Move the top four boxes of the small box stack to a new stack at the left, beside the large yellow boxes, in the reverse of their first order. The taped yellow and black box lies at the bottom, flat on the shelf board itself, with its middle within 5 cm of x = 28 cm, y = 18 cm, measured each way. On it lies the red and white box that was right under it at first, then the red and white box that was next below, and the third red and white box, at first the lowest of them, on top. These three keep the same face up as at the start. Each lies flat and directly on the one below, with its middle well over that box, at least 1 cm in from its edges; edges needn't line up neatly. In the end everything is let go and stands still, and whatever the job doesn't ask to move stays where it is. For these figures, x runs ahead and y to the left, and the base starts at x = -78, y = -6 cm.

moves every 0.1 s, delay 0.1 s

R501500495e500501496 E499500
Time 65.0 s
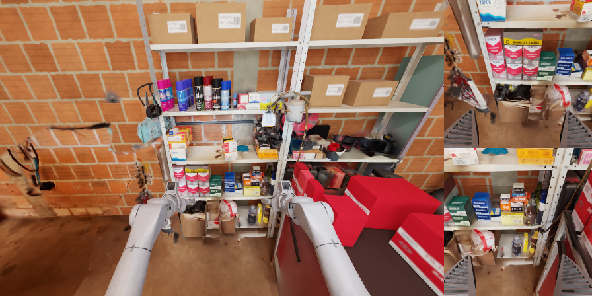C527 R570665413503563578600499497119e555605265 L448661413499563578600501500119e439605265 E500527

R504501483e501504484
R508503465e503507467
R513504448499501501500e504508453
R514502438e505506443
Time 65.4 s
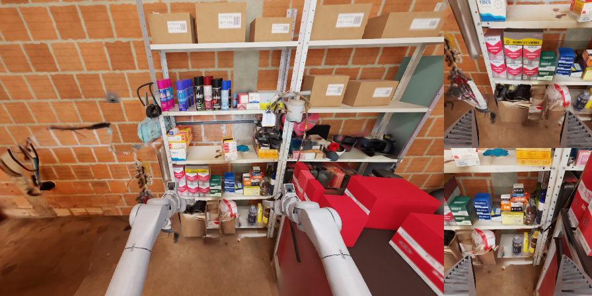C527 R573663403503562579600499497119e556607255 L448661413499563578600501500119e439605265 E500527

R512498433e505502439
R510494433e505497440
R507491439498500499500e504494445
R504492451e503493456
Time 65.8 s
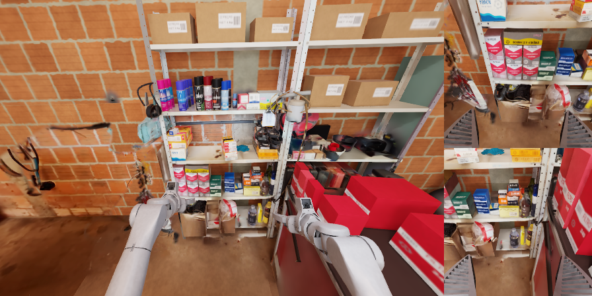C527 R577658379503562578600499496119e558607235 L448661413499563578600501500119e439605265 E500527

R503495469e502494472
R503500485e501497487
R502502494
R501503497
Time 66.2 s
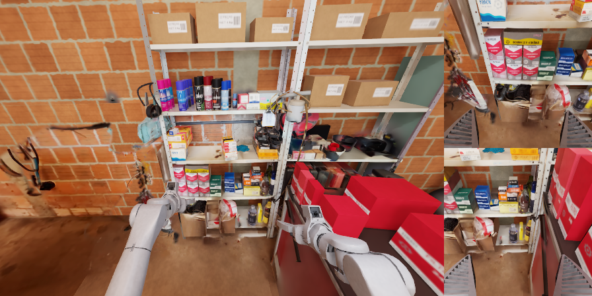C527 R577656371503563578600499496119e559605226 L448661413499563578600501500119e439605265 E500527

R501502498
R501501499
R501501499
R501501499
hold
L503498501501500501500e501500499
L513493504504501503500e503501497
L528486506508501506500e505503493
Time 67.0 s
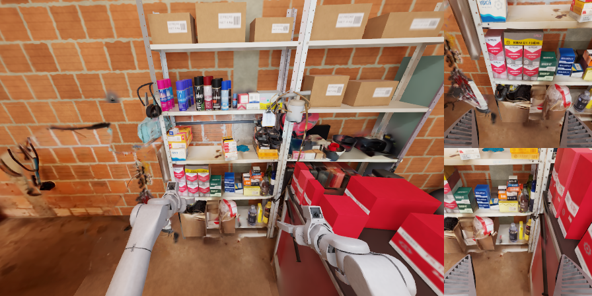C527 R578657371503563578600499496119e559605226 L450659414498561579600503500119e440605264 E500527

L542478504512501507500e508504488
L554471498515501505500e510505484
L561467490516500503500e511505482
L564465480516499500500e511504481
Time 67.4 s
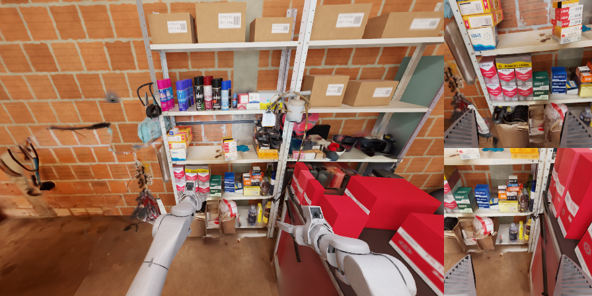C527 R578657371504563577600499496119e559605226 L471647414494544590599512501119e444607259 E500527

L561465472515497496500e511504480
L554469465512496493500e511503480
L544475464509496492500e510502482
L531482469506497493500e507502485
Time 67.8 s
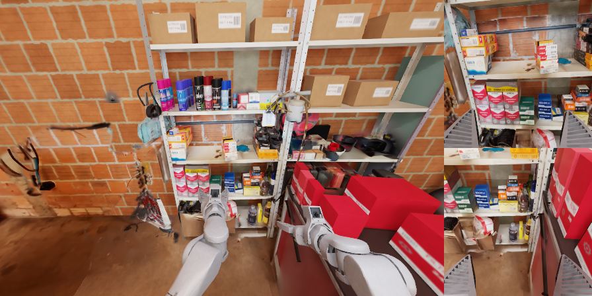C527 R578657371504563577600499496119e559605226 L495634402492527596600504507119e448608253 E500527

L517490480504498495500e504501490
L506496491e502500495
L502500497
L501502499
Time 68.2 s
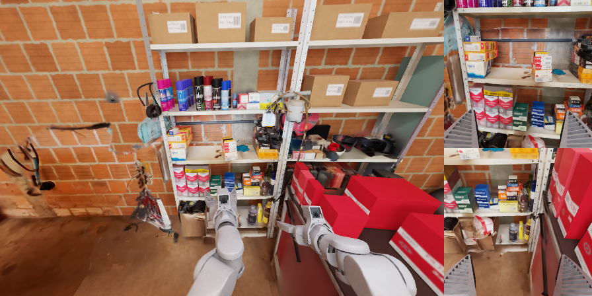C527 R578657371504563577600499496119e559605226 L499631397492524597600500509119e450608250 E500527

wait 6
B505499499
B510498499
B515498500
B518497500
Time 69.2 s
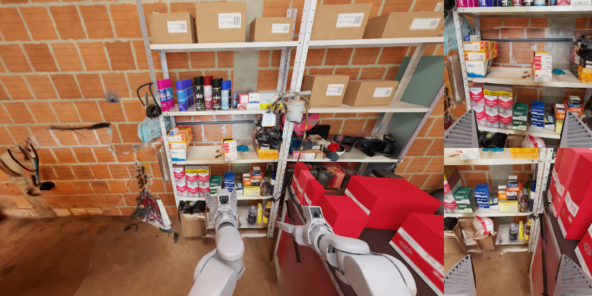C527 R578657372504563577600499496119e559605227 L499631397492524597600500509119e450608251 E500527

B520496500
B521495500
B521495500
B521495500
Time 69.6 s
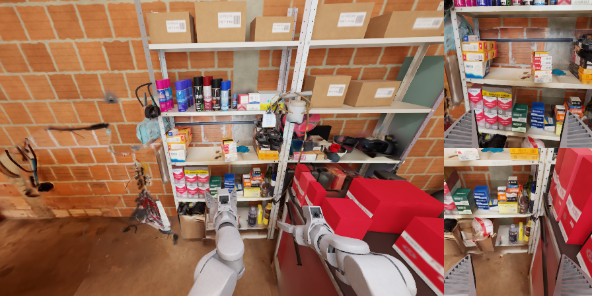C527 R576656372502563578600499498119e559604227 L497630396490524597599500510119e450607249 E500527

B521495500
B521495500
B521495500
B521495500
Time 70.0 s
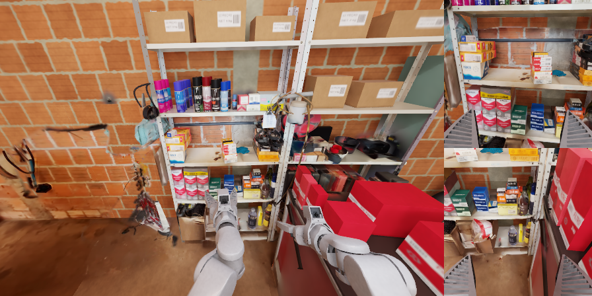C527 R576654370503563578600499497119e557603225 L497629395491524597600500509119e448606248 E500527

B521495500
B521495500
B521495500
B521495500
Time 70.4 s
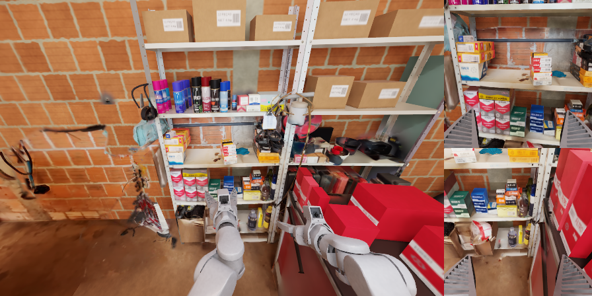C527 R575652375503563578600499497119e556600230 L496626400491524597600500509119e447603253 E500527

B521495500
B521496500
B522496500
B522496500
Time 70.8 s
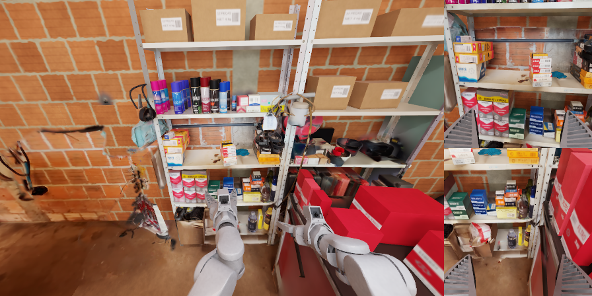C527 R576654370503563578600499497119e558603225 L497629395491524597600500510119e449605248 E500527

B522495500
B521495500
B521495500
B521495500
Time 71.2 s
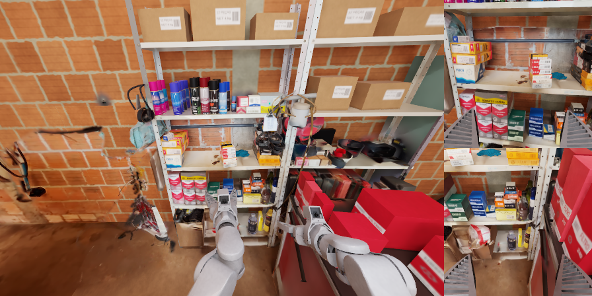C527 R577653376504563577600499496119e557602231 L498628402492524597600500508119e449604256 E500527

B521495501
B521495501
B521495500
B521495500
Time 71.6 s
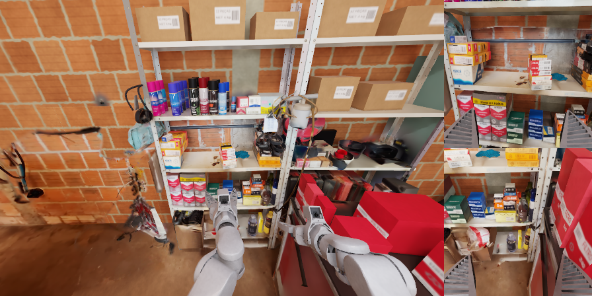C527 R574655371503563577600499497119e555603226 L495629397491524597600500509119e446606250 E500527

B521495500
B521495500
B521495500
B521495500
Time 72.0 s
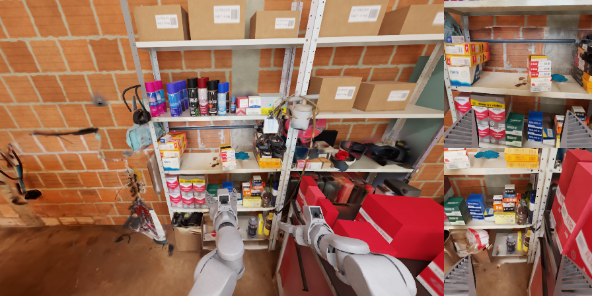C528 R576658371503563578600499498119e558606226 L497632396490524597600500510119e449609248 E500527

B521495500
B521495500
B521495500
B522495500
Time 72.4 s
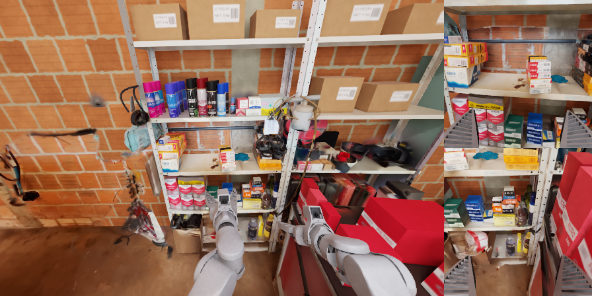C527 R575657370503563578600499497119e558606225 L497632395491524597600500510119e448609247 E500527

B522495500
B522495500
B521495500
B521495500
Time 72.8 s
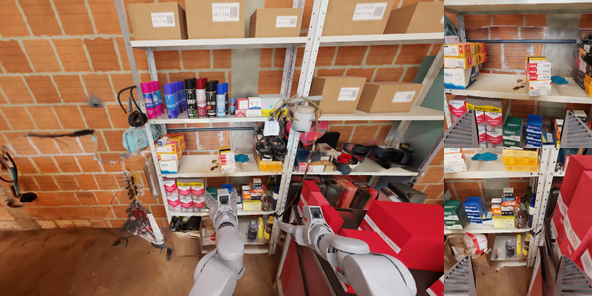C527 R573658370503563577600499497119e554606225 L494632396491524597600500509119e445609248 E500527

B521495500
B521495500
B521495500
B521495500
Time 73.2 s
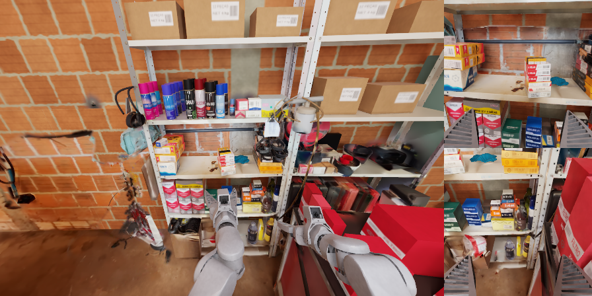C528 R577658368502563578600499498119e561607223 L498633392490524597599500510119e451610245 E500527

B521496500
B521496500
B521496500
B521495500
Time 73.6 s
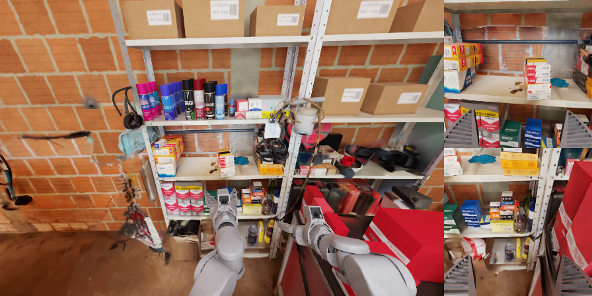C527 R575655370503563578600499497119e558604225 L497630395491524597600500510119e449606247 E500527

B521495500
B521495500
B521495500
B522495501
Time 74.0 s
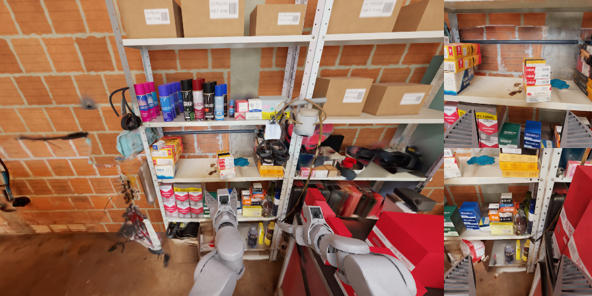C527 R574656372503563578600499497119e557604227 L495630397491524597600500510119e448607250 E500527

B522495501
B522495500
B521495500
B521495500
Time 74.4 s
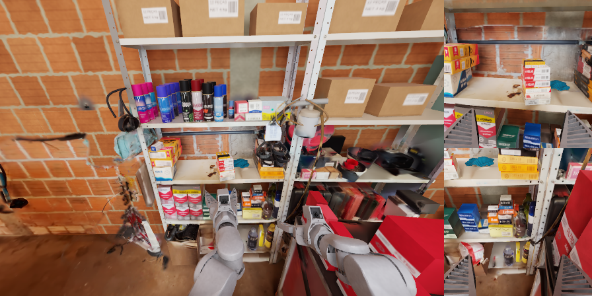C527 R577651375502563578600499498119e561600230 L498626400490524597599500511119e451603252 E500527

B521495500
B521495500
B521495500
B521495500
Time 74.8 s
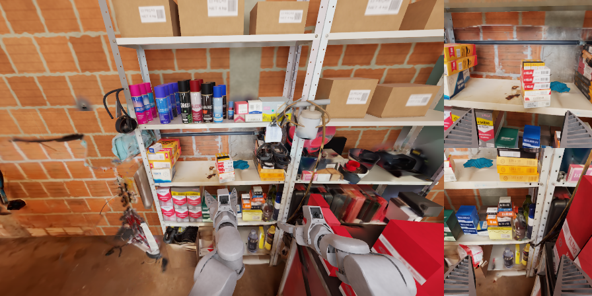C527 R573656370502563578600499499119e558605225 L494631394489524596599500511119e448608246 E500527

B521495500
B521495500
B521495500
B521495500
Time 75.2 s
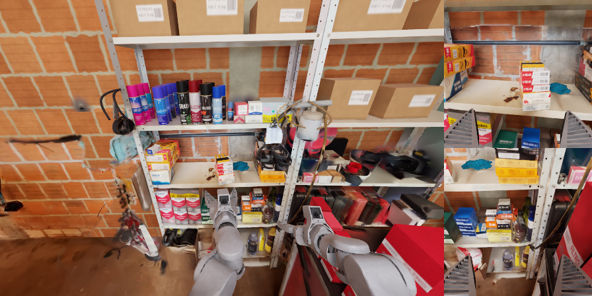C527 R578656373503563578600499497119e560605228 L499631398491524597600500510119e451608250 E500527

B521495500
B521495500
B521495500
B521495500
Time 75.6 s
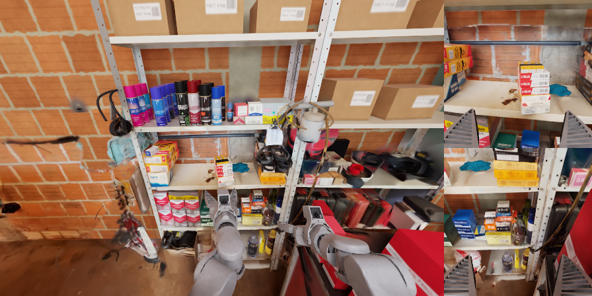C527 R574655372503563578600499497119e556603227 L495629397491524597600500510119e447606250 E500527

B521495500
B522495500
B522495500
B522496500
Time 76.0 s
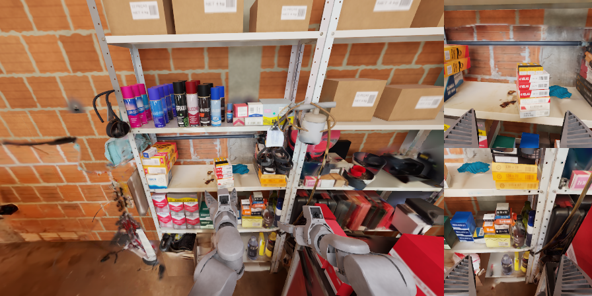C527 R573658374503563577600499497119e555606229 L494632399491524597600500509119e446609252 E500527

B521496500
B521496500
B521495500
B521495500
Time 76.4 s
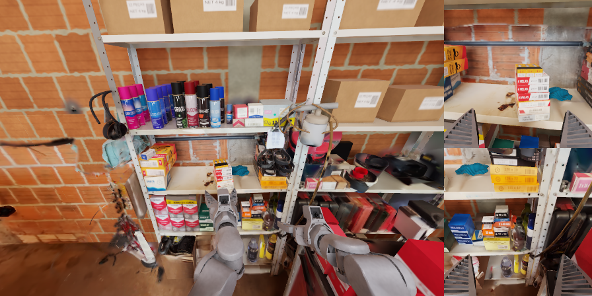C528 R578656372501563578600499499119e564604227 L499630396489524596599500512119e454607248 E500527

B521495500
B521495500
B521495500
B521495500
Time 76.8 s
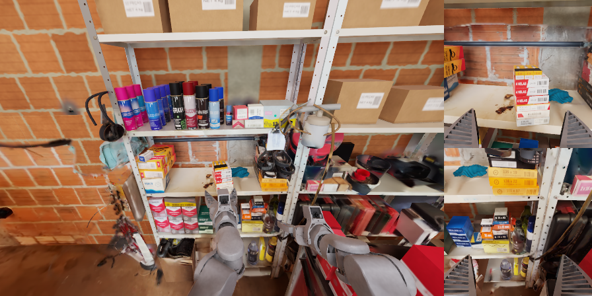C526 R575653371504563577600499496119e555601227 L496627397492524597600500509119e447604250 E500527

B521495501
B521495500
B521495500
B521495500
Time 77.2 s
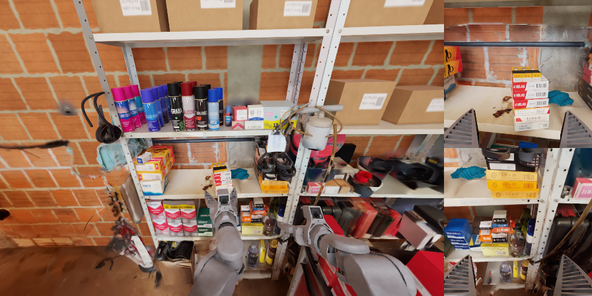C527 R577655373503563577600499497119e558604228 L498630398491524597600500509119e449607251 E500527

B521495500
B521495500
B521495500
B521495500
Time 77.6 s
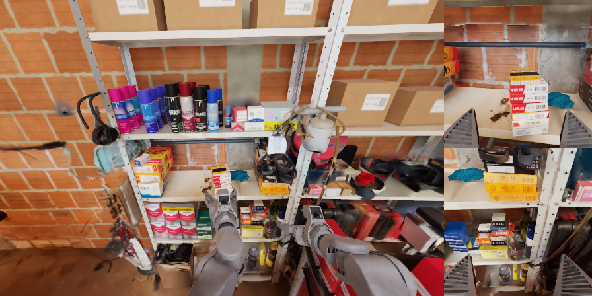C527 R577652367503563577600499497119e558600222 L498626392491524597600500509119e449603245 E500527

B517496500
B512497500
B507498500
hold
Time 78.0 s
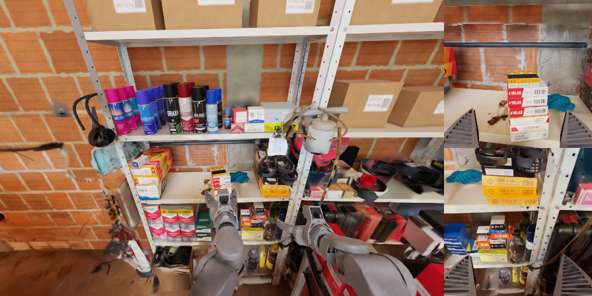C527 R579657370504563577600499496119e560606225 L500632395492524597600500509119e451609249 E500527

hold
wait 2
L502501507e501499509
L506502524500499500500e502497531
L507500544500497499500e504492555
